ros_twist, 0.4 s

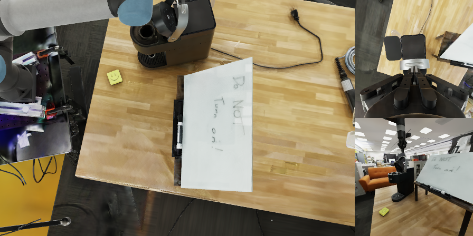R 662 131 476, 3 2 -100, 11 -99 -1, 1. Camera 633 -402 1479, 1 16 -99, 100 -4 0

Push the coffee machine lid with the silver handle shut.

twist: {linear: {x: 0.006, y: 0.000, z: -0.114}, angular: {x: 0.01, y: 0.00, z: 0.03}}
gripper: {position: 0.000}
